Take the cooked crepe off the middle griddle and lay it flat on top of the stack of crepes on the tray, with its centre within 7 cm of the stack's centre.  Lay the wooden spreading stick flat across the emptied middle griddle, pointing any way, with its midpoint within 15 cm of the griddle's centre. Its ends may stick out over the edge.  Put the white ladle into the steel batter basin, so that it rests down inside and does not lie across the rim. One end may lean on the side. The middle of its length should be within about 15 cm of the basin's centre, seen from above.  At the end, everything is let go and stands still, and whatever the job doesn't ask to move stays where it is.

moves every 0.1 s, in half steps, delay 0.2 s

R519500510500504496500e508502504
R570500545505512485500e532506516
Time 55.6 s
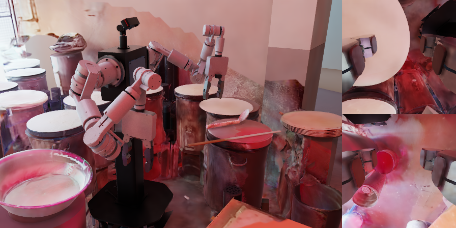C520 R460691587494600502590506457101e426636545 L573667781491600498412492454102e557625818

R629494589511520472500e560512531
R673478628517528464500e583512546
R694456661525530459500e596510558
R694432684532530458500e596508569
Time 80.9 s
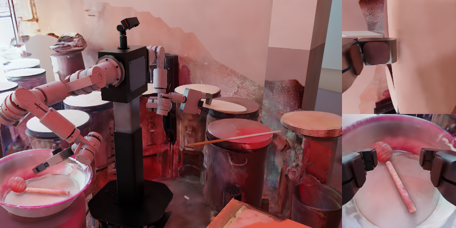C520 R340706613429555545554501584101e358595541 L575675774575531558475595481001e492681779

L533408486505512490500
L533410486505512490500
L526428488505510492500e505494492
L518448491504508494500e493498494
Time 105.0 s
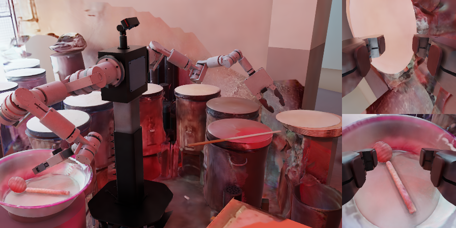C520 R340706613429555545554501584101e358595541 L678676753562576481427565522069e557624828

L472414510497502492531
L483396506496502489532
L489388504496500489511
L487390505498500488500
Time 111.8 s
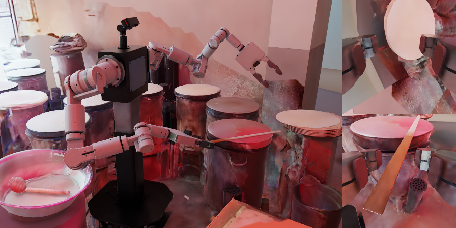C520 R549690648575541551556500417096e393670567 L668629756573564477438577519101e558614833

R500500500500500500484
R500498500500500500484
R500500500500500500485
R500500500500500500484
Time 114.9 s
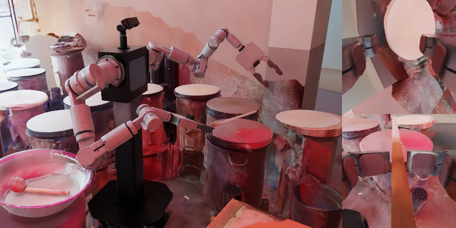C520 R554672659575540552557502418003e413669568 L668629756573564477438577519101e558614833

R577516651515490505500e612506565
R579518684513486506500e630496582
R572516708507484506500e637482594
R561518723501484504500e637466605
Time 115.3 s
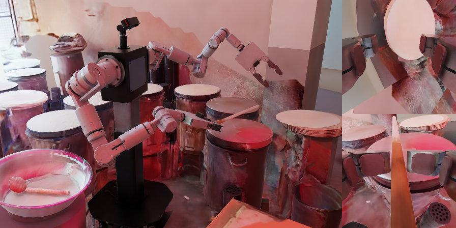C520 R570676688570537561562512422003e432669580 L668629756573564477438577519101e558614833

R546512728497482499500e626454611
R531516717492482496500e612444614
R521514697487484494500e597438611
R513510668486486492500e577438604
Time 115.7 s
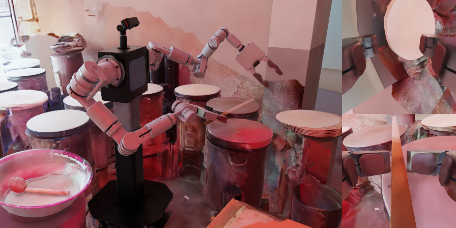C520 R581681733562539568570512430003e457662601 L668629756573564477438577519101e558614833

R507506634488490492500e555444586
R503504595488492492500e537456565
R499500556492494495500e521472539
R499498522e507490514
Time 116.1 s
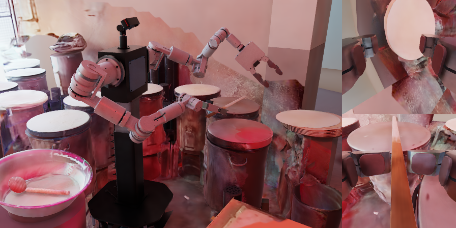C520 R582684761558542569576502435003e470652618 L668629756573564477438577519101e558614833

R501498504
hold
hold
hold
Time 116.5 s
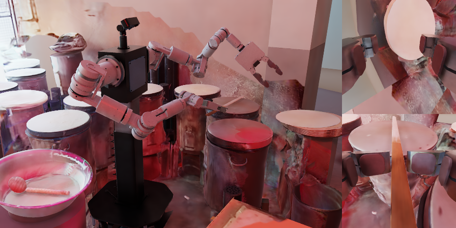C520 R583683764558543569576500435003e472649622 L668629756573564477438577519101e558614833

R500506500
R500512500
R500512500
R500510500
R500510500
R500510500
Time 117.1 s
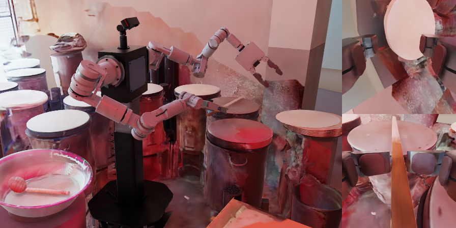C520 R583684763558542569576500435003e471649622 L668629756573564477438577519101e558614833

R500510500e505492496
R500506500e507490495
R499508498
R500506500
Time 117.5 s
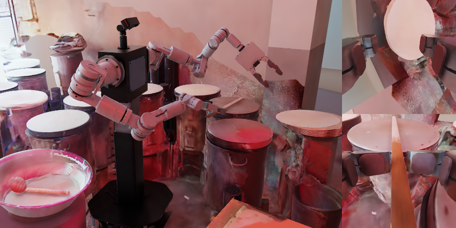C520 R583687764558543569577500436003e471650622 L668629756573564477438577519101e558614833

R500506500
R500504500
R500504500
R502506499
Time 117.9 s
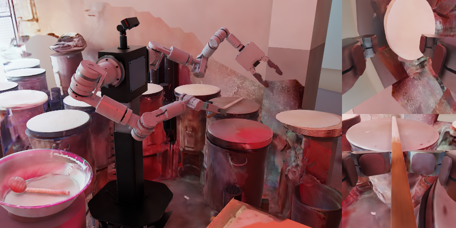C520 R583687764558542569576500436003e471649622 L668629756573564477438577519101e558614833

R500506500
R500506500498500501500e506492498
R500506500e506490498
hold
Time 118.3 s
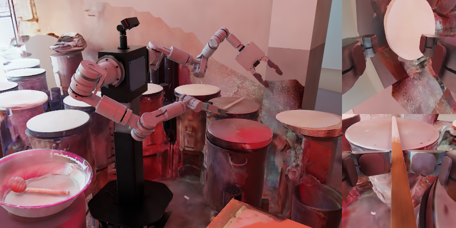C520 R583689764558543569576500436003e471649622 L668629756573564477438577519101e558614833

R499504498
R500506500
R502506499
hold
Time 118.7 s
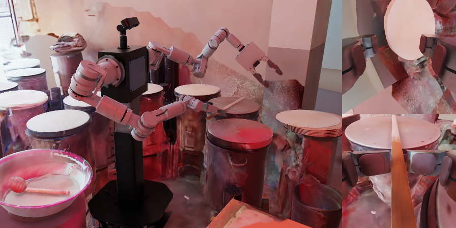C520 R583689764558543569576500436003e472649622 L668629756573564477438577519101e558614833

hold
hold
hold
R499496498500500500540
R499494496500500500540
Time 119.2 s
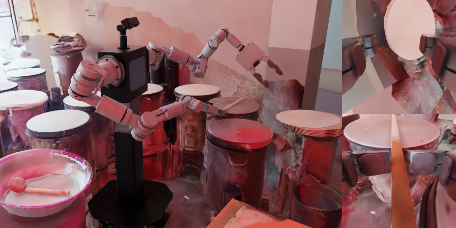C520 R583690764558543569576500436003e472649621 L668629756573564477438577519101e558614833

R495484493500500500540
R493476488500500500520
R491452482500500500540
R489434476500500500540
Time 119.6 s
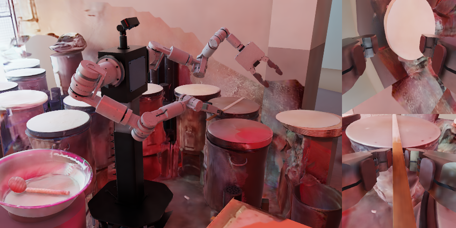C520 R582687763558543569577500436059e472648619 L668629756573564477438577519101e558614833

R488414473499500498525
R488406466499500498509
R490416472
R491432476e505492490
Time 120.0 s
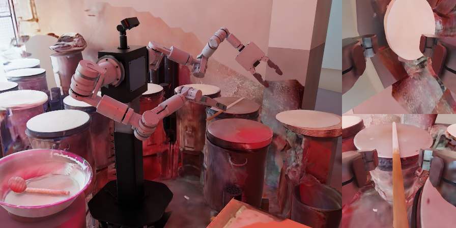C520 R579671757558544569577500436101e474644614 L668629756573564477438577519101e558614833

R495464487e498504501
R500488496
R498500501
hold
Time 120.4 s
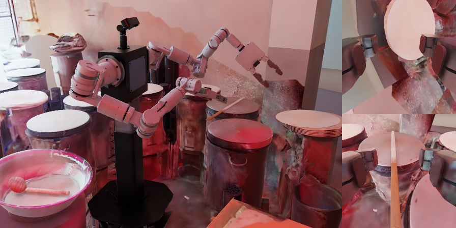C520 R578662753558543569576499435101e475642611 L668629756573564477438577519101e558614833

hold
hold
hold
hold
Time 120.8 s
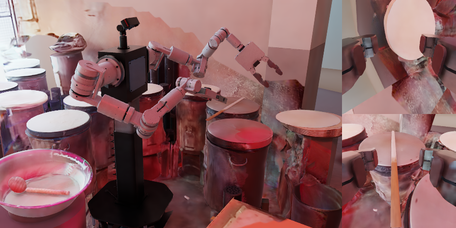C520 R578662753558543569576499435101e475642611 L668629756573564477438577519101e558614833

hold
hold
hold
hold
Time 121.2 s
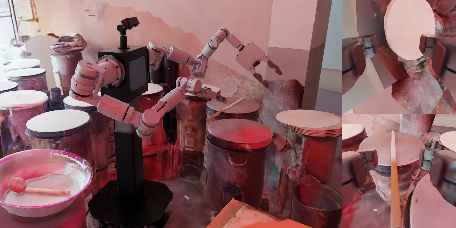C520 R578662753558543569576499435101e475642611 L668629756573564477438577519101e558614833

hold
hold
hold
hold
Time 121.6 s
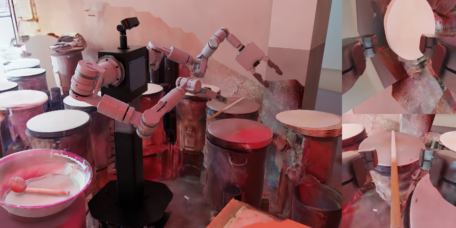C520 R578662753558543569576499435101e475642611 L668629756573564477438577519101e558614833

done
